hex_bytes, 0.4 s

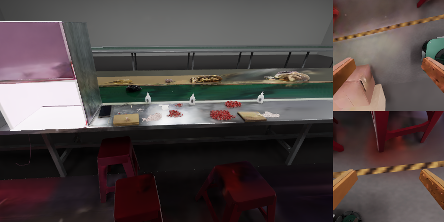R 418 880 271, 0 88 48, 100 1 -3, 72. L -701 439 142, 0 100 1, 99 0 -10, 72. Base. Head 0 29. Camera 554, 0 48 88, 100 0 0

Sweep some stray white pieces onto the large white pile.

80080080080080080000380080080080080080002D9017F478C800800
